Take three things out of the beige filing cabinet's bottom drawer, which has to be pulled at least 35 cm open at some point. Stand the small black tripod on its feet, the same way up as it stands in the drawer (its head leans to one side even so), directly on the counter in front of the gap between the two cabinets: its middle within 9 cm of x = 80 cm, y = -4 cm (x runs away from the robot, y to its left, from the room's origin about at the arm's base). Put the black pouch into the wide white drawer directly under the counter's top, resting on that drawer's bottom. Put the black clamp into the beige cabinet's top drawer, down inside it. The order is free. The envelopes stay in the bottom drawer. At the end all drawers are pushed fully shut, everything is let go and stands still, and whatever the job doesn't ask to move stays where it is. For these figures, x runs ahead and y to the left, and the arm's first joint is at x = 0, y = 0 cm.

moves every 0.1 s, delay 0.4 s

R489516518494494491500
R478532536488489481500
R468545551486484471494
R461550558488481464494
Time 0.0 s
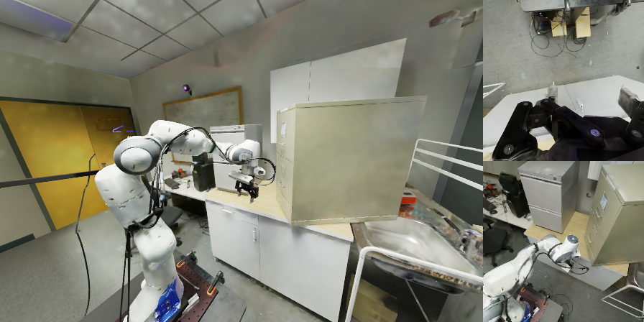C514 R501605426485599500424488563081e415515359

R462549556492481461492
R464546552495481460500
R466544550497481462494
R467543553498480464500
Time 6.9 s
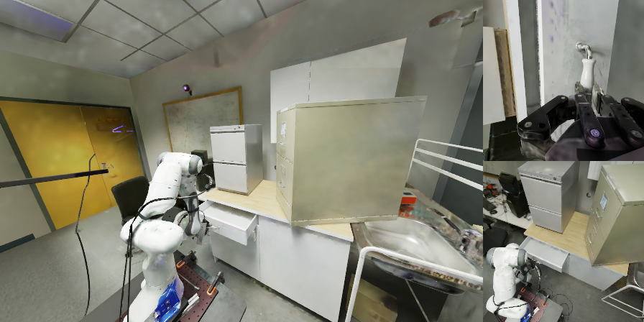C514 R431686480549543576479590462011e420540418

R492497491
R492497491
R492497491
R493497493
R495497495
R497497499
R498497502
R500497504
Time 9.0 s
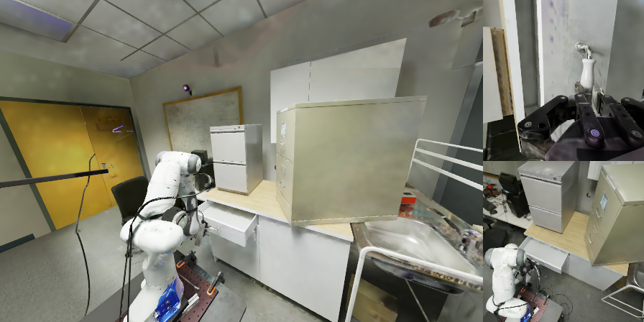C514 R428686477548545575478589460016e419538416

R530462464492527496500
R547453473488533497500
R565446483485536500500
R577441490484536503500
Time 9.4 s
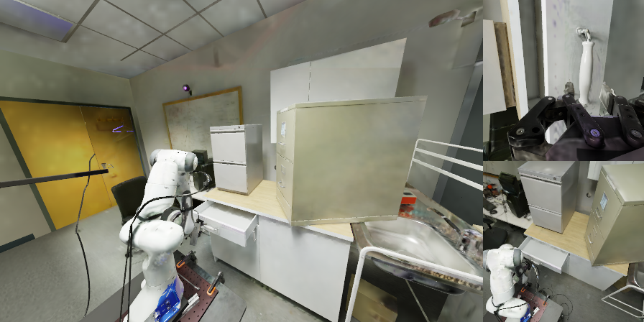C514 R422681473549546574476589461038e415534412

R585441495485533505500
R589444497487529507500
R591450498490523507500
R591455498492519507500
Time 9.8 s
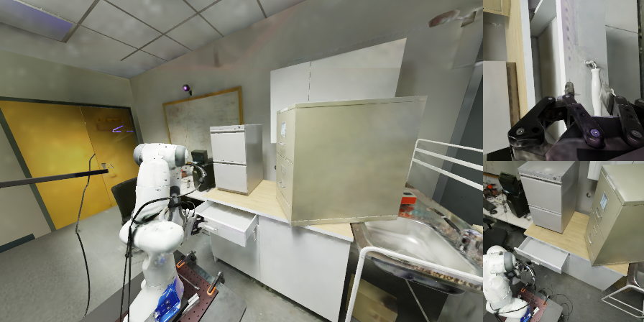C514 R430669466569551552466586461038e410524398

R592461499495514506500
R593464501496512506500
R594468502498510506500
R595470504498510506500
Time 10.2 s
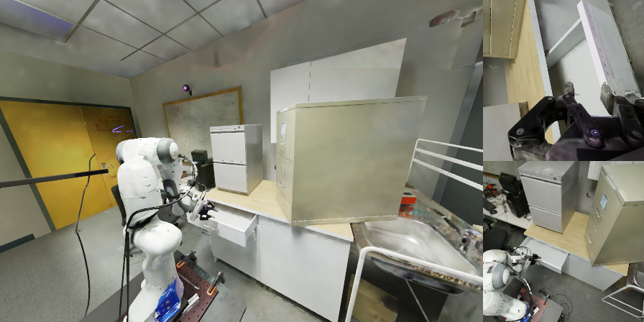C514 R451649468576558528452580465038e409517380

R596472505498510506500
R597474506498511506500
R598477507498512505500
R600482509497513505500
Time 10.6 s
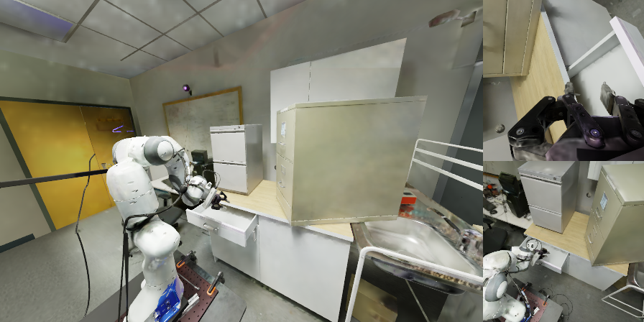C514 R473635472576562521445578470038e410516372

R602487510497514504500
R604490512498515504500
R607492512499516503500
R609493511499517502500
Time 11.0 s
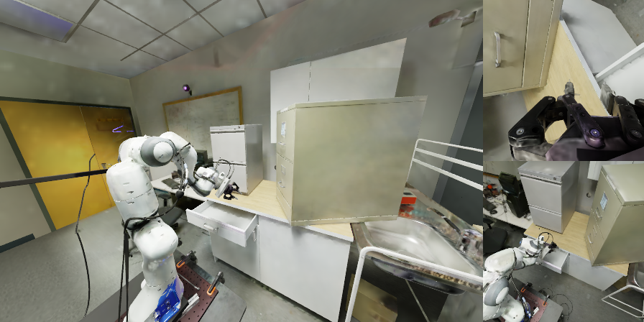C514 R495620476575563517440577477038e414516372

R611494510498516501500
R612496510498516501500
R613497510497513501500
R614499509497511502500
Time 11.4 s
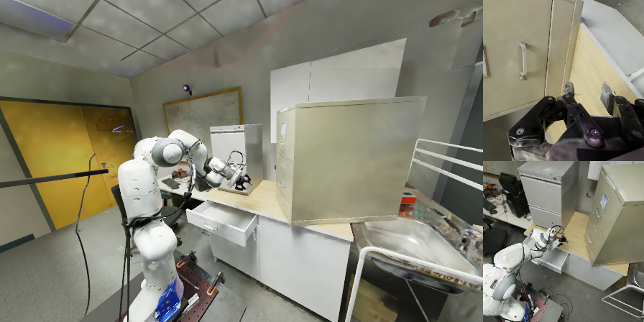C514 R517608483576564513437577488038e422518379

R591509502496508502500
R568519493494507502500
R547527486493506502500
R535529482493506502500
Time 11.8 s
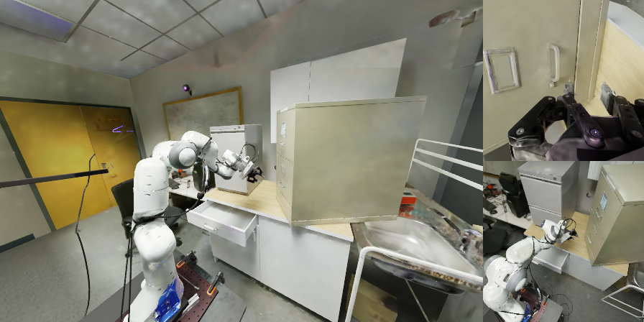C514 R540597491577563509437577498038e431523388

R531528478493506502500
R529527477493506502500
R526525480494504502500
R519521486496503502500
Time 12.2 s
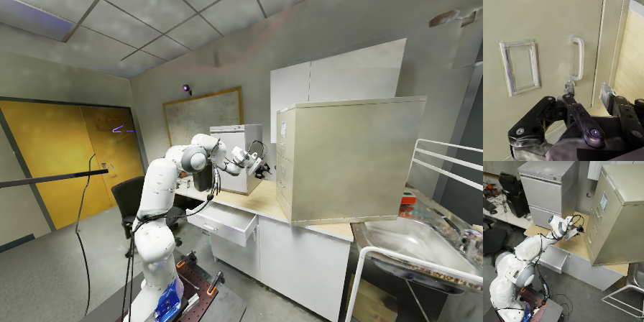C514 R553594495577563508437577500038e439529394

R511513493
R503505498
R498499501
R496496501
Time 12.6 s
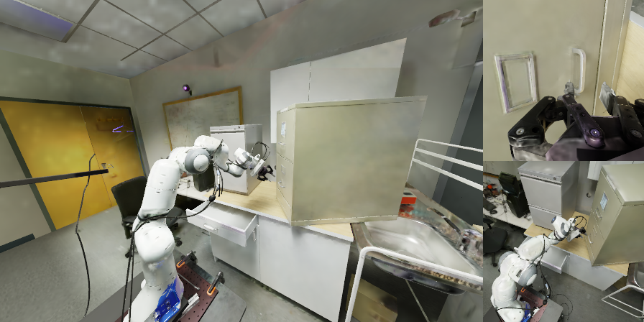C514 R558599491577564502436577499038e442531396

R495497501
R495498500
R496499499
R497499498
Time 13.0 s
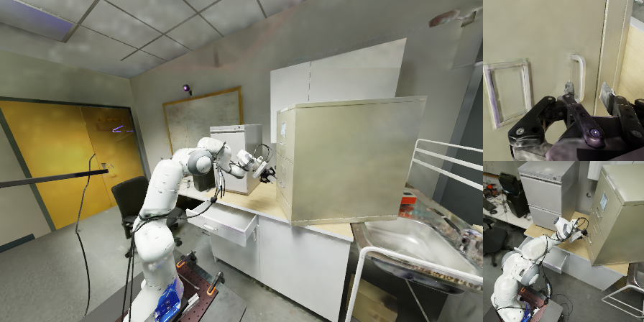C514 R561602490576565500435576499038e444532397

R498499497
R498499497
R498499497
R498500497
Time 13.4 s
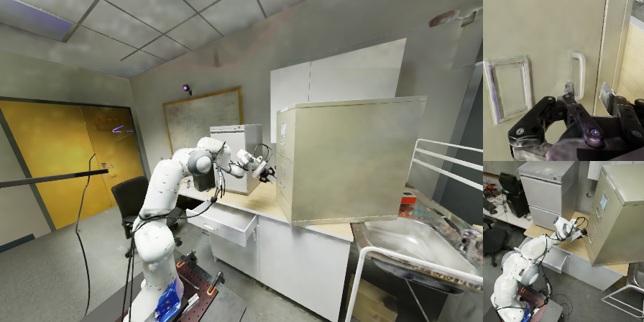C514 R561601490576565500435576499038e443532397

R498501497
R498501498
R498501498
hold
hold
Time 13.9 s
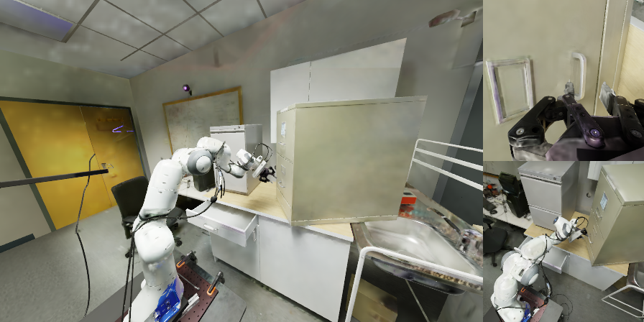C514 R560601490576565500435576499038e443532397

hold
hold
hold
hold
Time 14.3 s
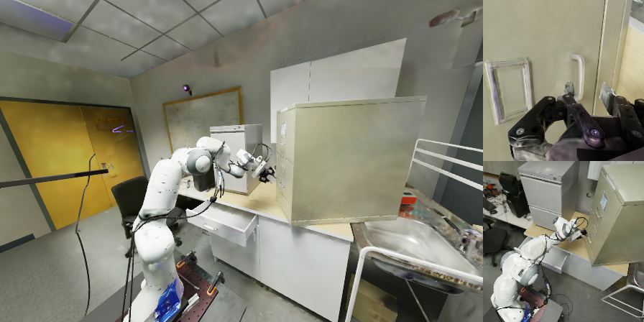C514 R560601490576565500435576499038e443532396

R512509501
R522518501
R529524502
R533528506502499499500
R534525509
R533522512501498498500
R527513512501498497500
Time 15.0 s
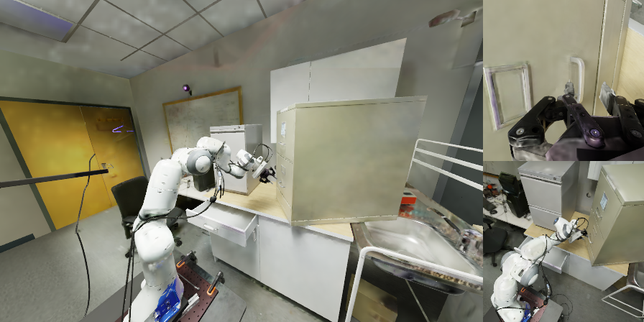C514 R561602488576565499435576499038e444532396

R521507513501498497500
R516502512500498497500
R513500511500498497500
R512500510500498497500
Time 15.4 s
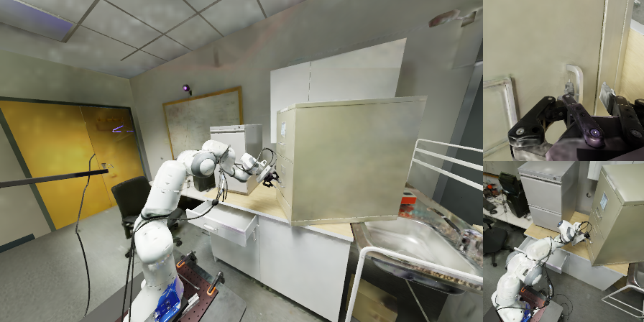C514 R567610487574567500433574500038e448536398

R511500509500498497500
R511502508499498497462
R509502506499498498462
R506502504499499499464
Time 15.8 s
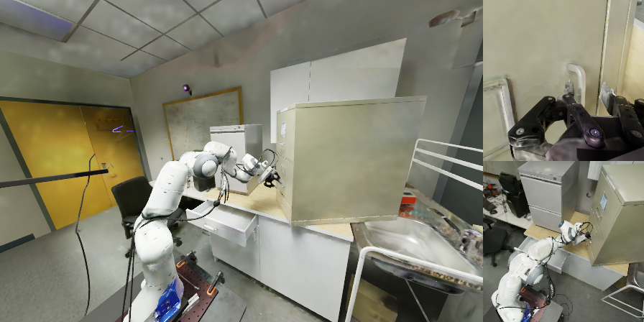C514 R569611488575567500433575501038e450537399

R503501502500499499474
R501499501500500500483
R500499500500500500488
R488499500500500500488
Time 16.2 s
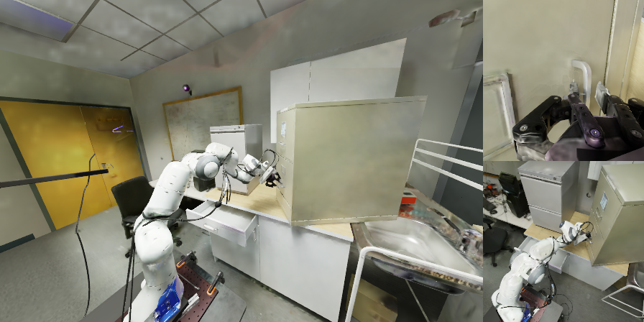C514 R572611489576565501435576499021e451539400

R475499500500500500488
R454499499
R434500498
R409500498
R389500497
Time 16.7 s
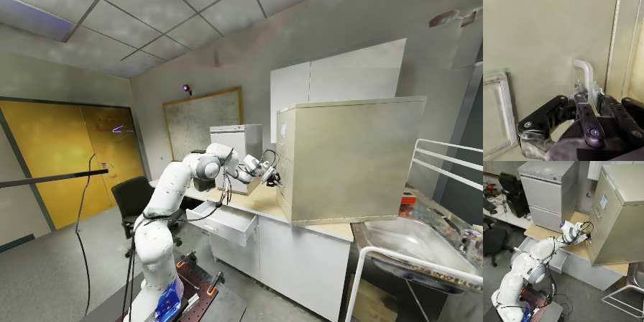C514 R572612490576565501435576499012e451540401

R376500497500500503490
R369500497500499503490
R366500497501499503490
R367500497502498503490
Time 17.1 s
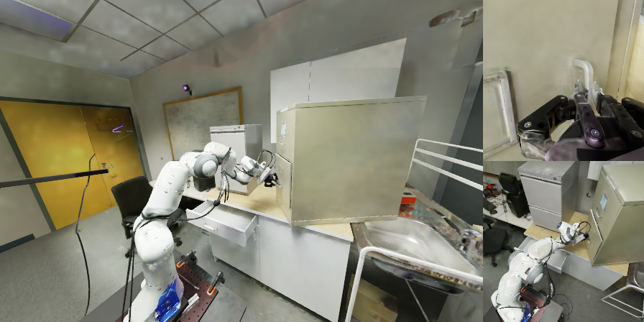C514 R566611490578562501438578499012e448536399

R370500497502498503490
R373500497502497503490
R376500497502497503490
R377500497502497503490
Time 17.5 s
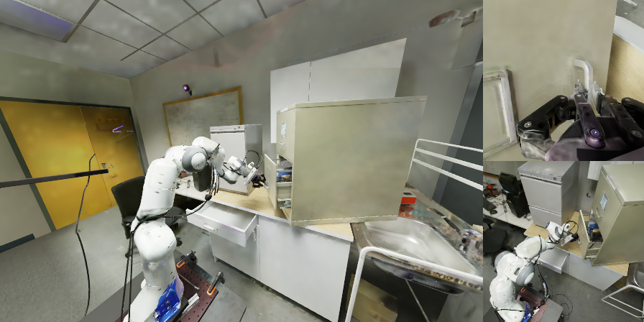C514 R542611489578563498437578499012e436528395

R378500497502497503490
R378500497502497503490
R386500497502497503490
R394500498502497503490
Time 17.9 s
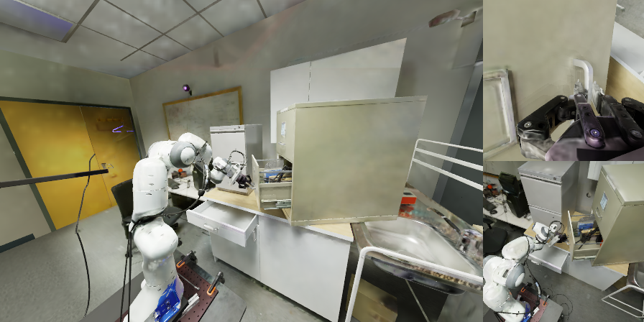C514 R516611489578563498437578499012e425522389

R409500498502497503490
R422500498502497503490
R443500499503498503490
R459500499502498503490
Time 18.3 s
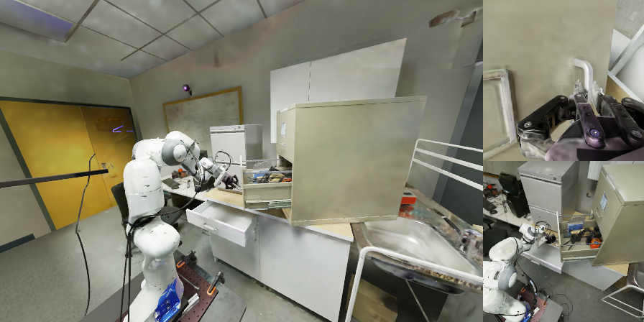C514 R491611488578563498437578499012e417519384

R478500500502498503490
R492500500502498503490
R493500500502498503490
R492500500502498503490
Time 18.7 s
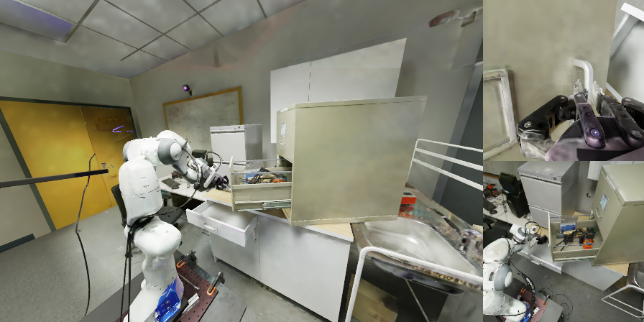C514 R475611488578563499437578498012e413518381

R492500500502498503490
R492500500502498503490
R492500500502498503490
R492500500502498503490
R492500500502498503490
R492500500502498503490
R493500500502498503490
R492500500502498503490
R492500500502498503490
R493500500502498503490
R493500500502498503490
R494500500502498503515
R496500500502498503515
R482488500502499503516
R471476493501500502508
